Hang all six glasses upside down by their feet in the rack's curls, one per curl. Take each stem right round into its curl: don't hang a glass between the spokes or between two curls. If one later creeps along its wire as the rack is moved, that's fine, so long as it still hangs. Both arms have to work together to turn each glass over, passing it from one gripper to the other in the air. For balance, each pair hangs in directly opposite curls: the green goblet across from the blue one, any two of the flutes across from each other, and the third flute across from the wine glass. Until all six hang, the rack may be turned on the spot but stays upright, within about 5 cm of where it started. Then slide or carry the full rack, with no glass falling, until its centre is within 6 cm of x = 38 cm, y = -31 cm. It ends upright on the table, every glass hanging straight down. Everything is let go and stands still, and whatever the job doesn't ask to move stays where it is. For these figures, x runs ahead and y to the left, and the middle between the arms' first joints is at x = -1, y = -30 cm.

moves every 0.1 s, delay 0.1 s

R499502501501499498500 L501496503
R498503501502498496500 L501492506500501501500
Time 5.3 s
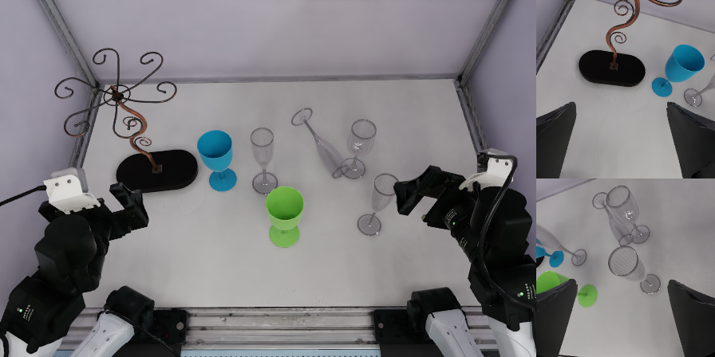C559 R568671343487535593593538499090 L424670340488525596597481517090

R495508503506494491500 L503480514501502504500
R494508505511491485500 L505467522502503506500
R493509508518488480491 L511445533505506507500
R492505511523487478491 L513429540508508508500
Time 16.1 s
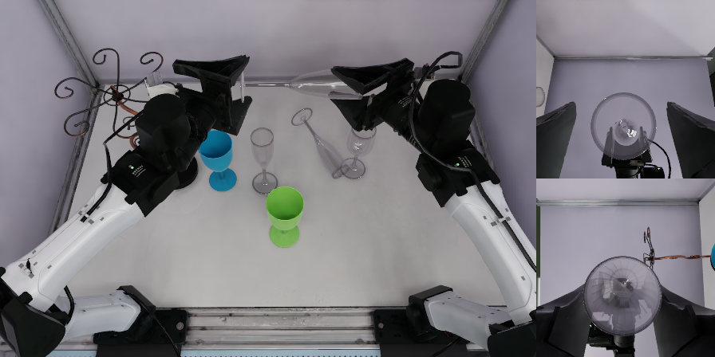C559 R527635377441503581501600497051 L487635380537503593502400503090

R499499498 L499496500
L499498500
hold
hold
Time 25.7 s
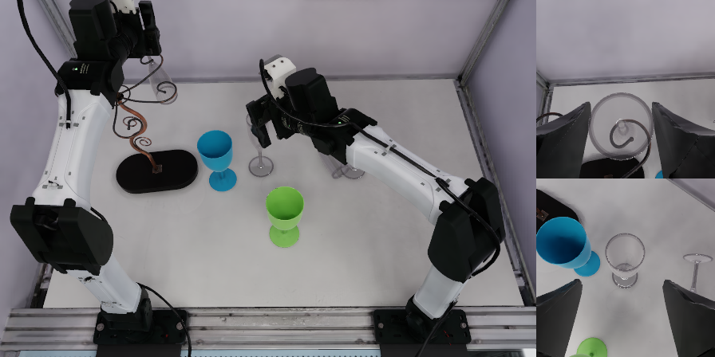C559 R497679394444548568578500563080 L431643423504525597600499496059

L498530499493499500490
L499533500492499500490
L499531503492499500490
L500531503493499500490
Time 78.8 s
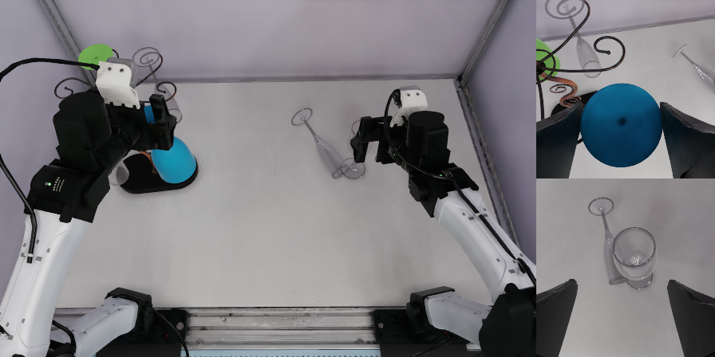C559 R555687387474540588597511523090 L443651373520531593598496481075

R507502508506502492500 L498502508503499501490
R506503504504502495500 L499501505
R505505501502502496500 L499502503
R505506501501502497500 L499502503
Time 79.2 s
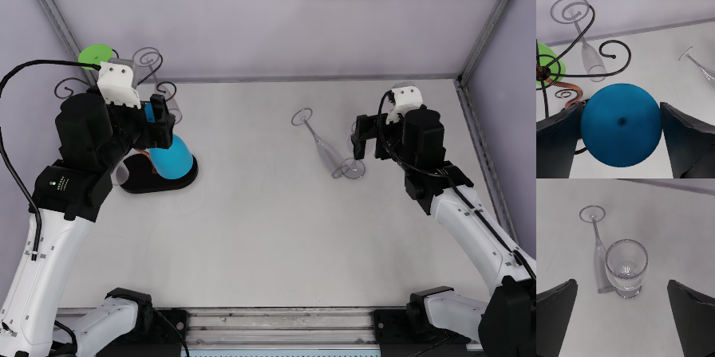C559 R556686389477537590597503524090 L442651375519529594598499481075

R504507500501502497500 L499504503
R503506500 L499504502
R502505500 L499504502
L498503502
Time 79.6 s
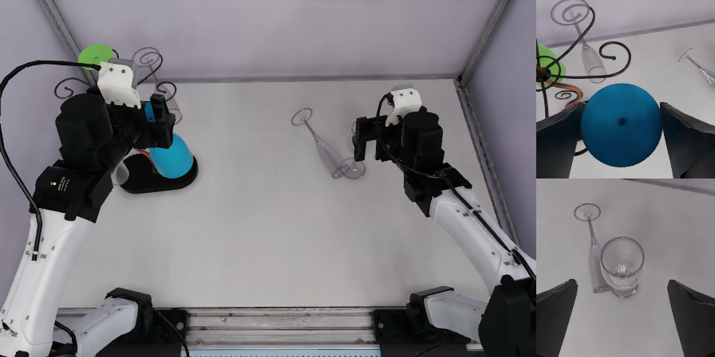C559 R557688389479537590597501522090 L442651375519528594598499481075

L498502502
L499502501
L499502501
hold
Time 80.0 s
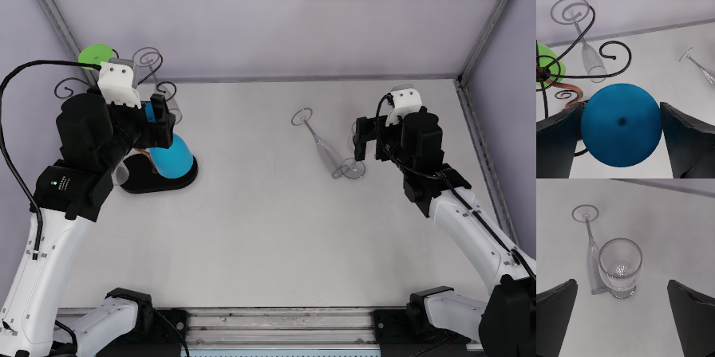C559 R557688390480536591598500522090 L442652376519528594598499481075

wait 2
R499505500498499500500 L497500505499499500490
R499510501497499500500 L493499510499498500490
R498523504493499499500 L488497517498496500490
R497534506489499498500 L485492521499494500490
R496540509488499498500 L484485520501494500490
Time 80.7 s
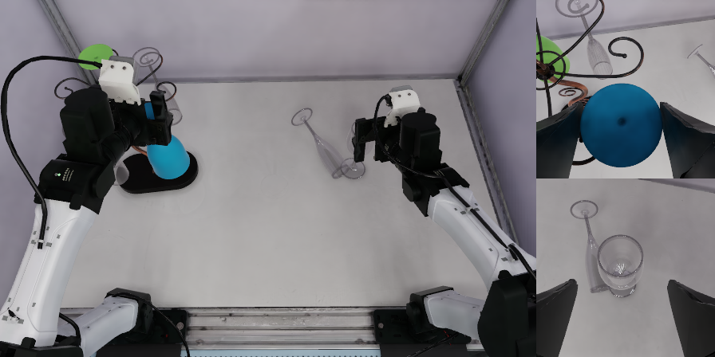C559 R557691390480540590598500522090 L439655380514533593599499485075

R495540510488499498500 L484480517503494500490
R494531513490499498500 L480480512503494499490
R494523517492499499500 L478481509504493499490
R493513522495499500500 L477483503504493499490
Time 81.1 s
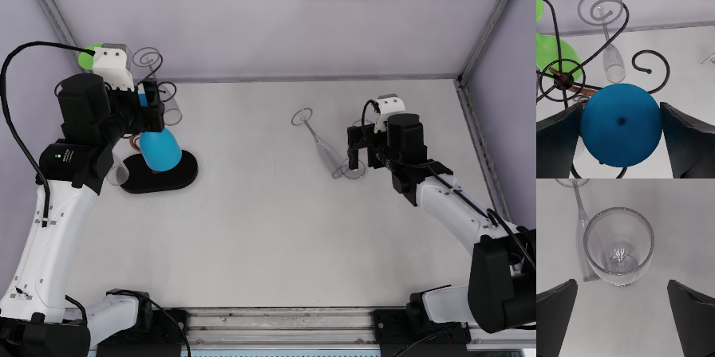C559 R556706392482554582598500522090 L433655385507535593600499493075

R492502526498500500500 L478484497504493500490
R492496526500500501500 L481484490505494500490
R493495524500500501500 L483484484506495500490
R495494520 L488485476507496500490
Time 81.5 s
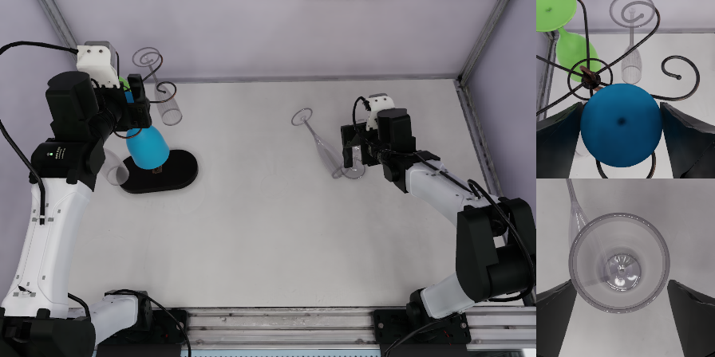C559 R555713397482560578597500522090 L426654386500535594600499500075

R495493517 L492490472506498500490
R497491513 L498495473505500500490
R497488511 L502497476504501500490
R497487510503500502500 L507499479504503500490
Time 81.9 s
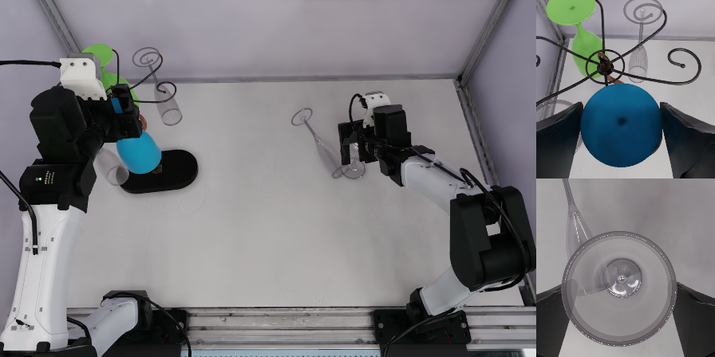C559 R554715399483561577597499522090 L423652378497529596600498503075

R497486510503500502500 L511498481503504500490
R497486510503500502500 L516498485503506500490
R498487509503500502500 L519497489502507500490
R498490507 L520499494501508500490
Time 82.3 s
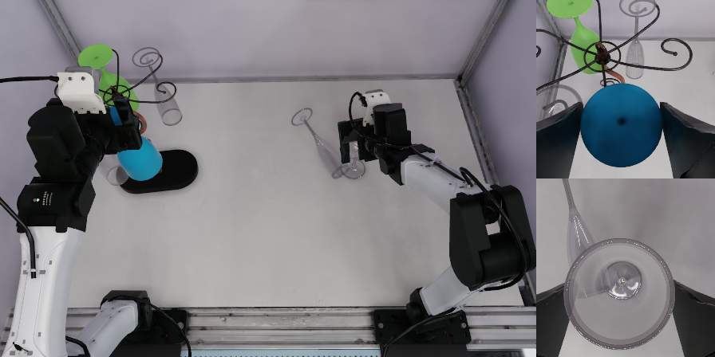C559 R554713401482560578597500522090 L425651373500525597600498501075

R499495503 L520499499500507500490
L518500504499507500490
L517499508498506500490
L511497511498504500490
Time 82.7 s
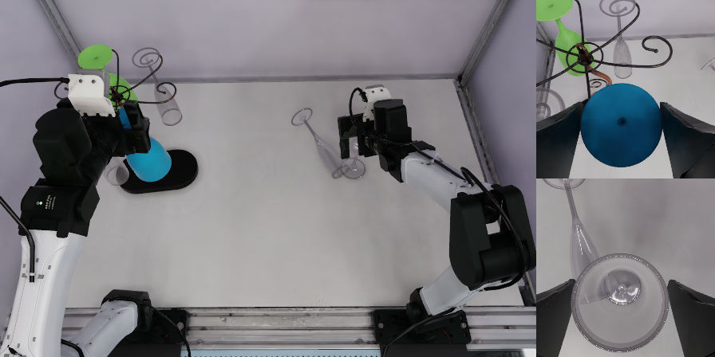C559 R553711402482558579597500522090 L430651372505525597600498495075

L509494513498503500490
L504488512500501500490
L500484510502500500490
L499489505501500500490
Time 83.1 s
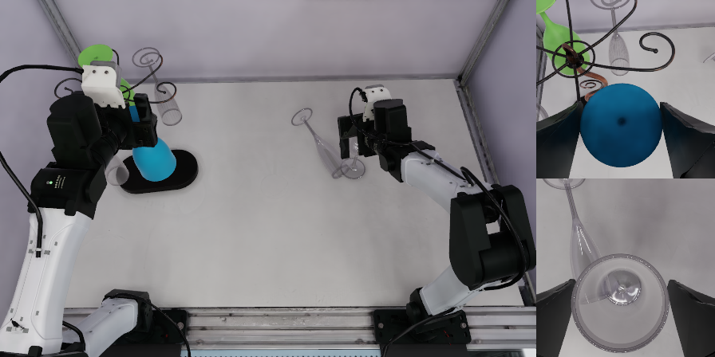C559 R553711402482559579597500523090 L432656378506532595600499494075

L499493502501500500490
L499498500500500500490
L499500499499500500490
hold
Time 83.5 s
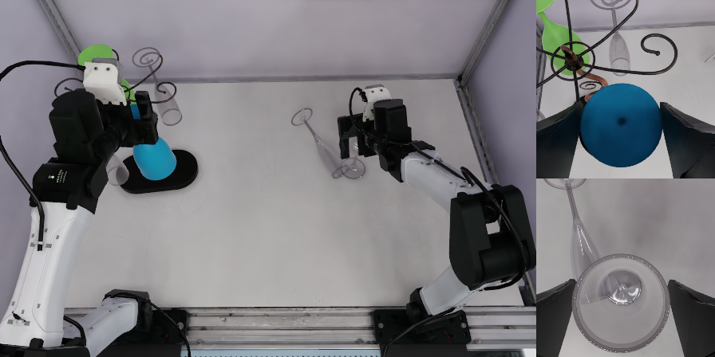C559 R553711402482559579597500523090 L431656379506533594600499494075

hold
L500500498
L500500498
L500499498
L501499498
L501499498
L501499498
L501498499
L501497499
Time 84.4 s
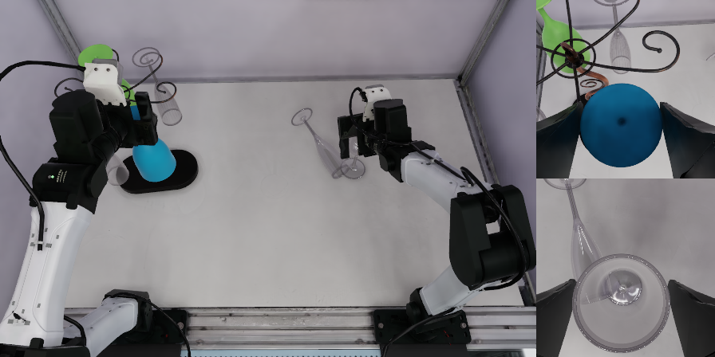C559 R553711402482559579597500523090 L431657379506534594600499494075

L501497499
L501496500
L501496500
L501496500
L501496500
L501497500
L501498500
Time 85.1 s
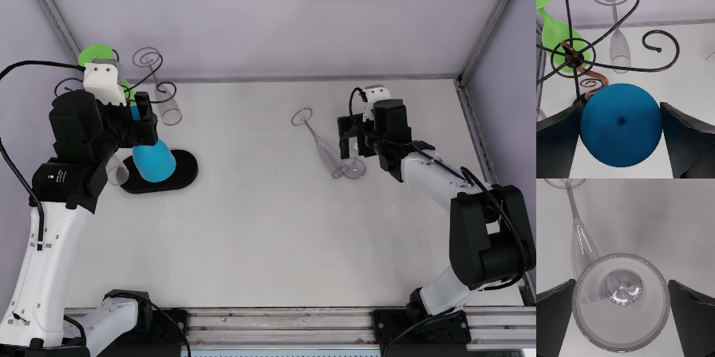C559 R553711402482559579597500523090 L431657379506534594600499494075

hold
hold
R500500500500500500468 L500499500501500500514
R500500500500500500468 L500499500501500500510
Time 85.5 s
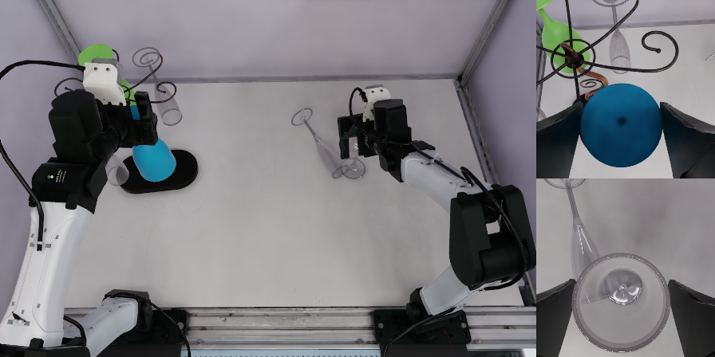C559 R553711402482559579597500523085 L431657379506534594600499494075

R500500500500500499477 L500499500501500500508
R500500500500500499490
R501500500500500499490
R501500500500500500490
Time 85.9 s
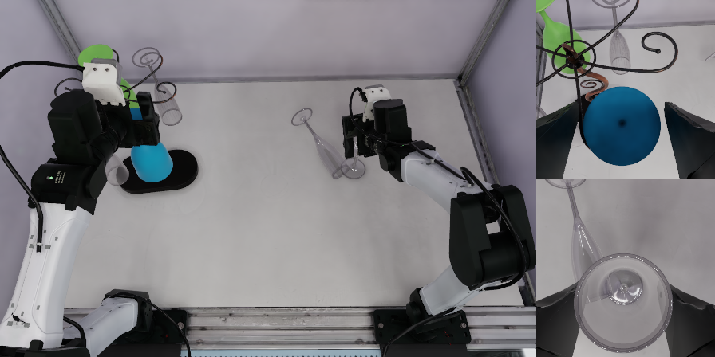C559 R553711402481559579597500523068 L431656378506533594600499494084

hold
hold
L500502500
L500497499
